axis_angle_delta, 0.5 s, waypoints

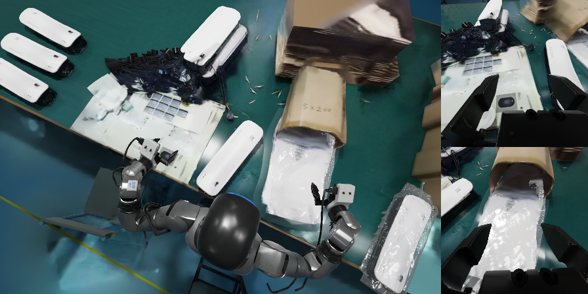R 296 -273 176, 72 33 -61, 38 -92 -6, 82. L 177 318 208, 85 -12 -51, -13 -99 2, 82. Camera 72 48 917, 25 12 -96, 42 -91 0

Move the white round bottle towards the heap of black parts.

left position: -8.1 6.8 -4.7; rotation: 0.10 -0.32 0.94 35.3
